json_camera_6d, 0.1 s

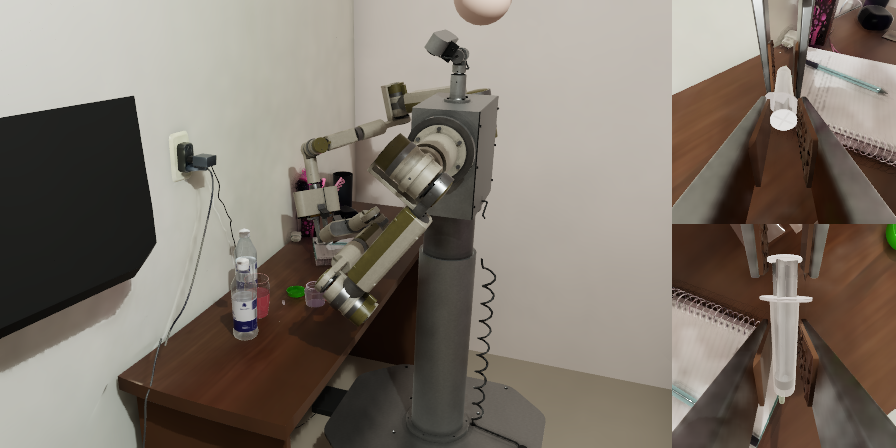R -41 48 2138, 17 99 4, -88 17 -44, 17. L -17 49 2090, -39 26 88, 88 -16 44, 18. Camera 878, 0 -94 -34
{"right": {"position": [-0.041, 0.048, 2.138], "rotation": [0.442, -0.040, -0.896, -0.881, 0.165, -0.443], "gripper": 0.017}, "left": {"position": [-0.017, 0.049, 2.090], "rotation": [-0.255, -0.952, 0.170, 0.884, -0.158, 0.440], "gripper": 0.018}}

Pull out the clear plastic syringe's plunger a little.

{"right": {"position": [-0.041, 0.048, 2.138], "rotation": [0.441, -0.040, -0.896, -0.882, 0.165, -0.442], "gripper": 0.003}, "left": {"position": [-0.011, 0.049, 2.077], "rotation": [-0.252, -0.952, 0.171, 0.885, -0.156, 0.439], "gripper": 0.013}}
